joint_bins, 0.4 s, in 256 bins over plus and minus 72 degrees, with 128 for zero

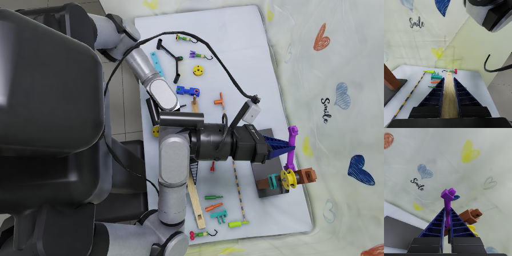R joints -43 -17 43 -126 36 93 -83, 502 -79 393, 99 -6 -11, 4 -70 71, 14. L joints -21 35 -56 -102 -65 -19 2, 252 -126 142, 16 -97 -16, -99 -16 0, 26. Camera 254 -169 970, 3 27 -96, 99 -12 0

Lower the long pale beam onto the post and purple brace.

128 128 128 128 128 128 128 0 126 131 124 131 125 130 125 28
